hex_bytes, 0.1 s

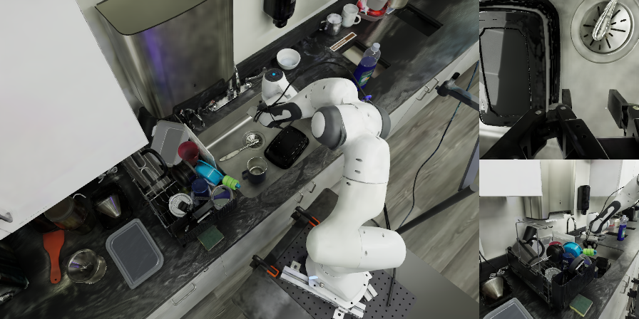R 134 1260 835, 4 100 5, -79 0 61, 39. Camera 1251, 0 89 45, 100 1 0

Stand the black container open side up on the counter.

7FE8058368078098078AB
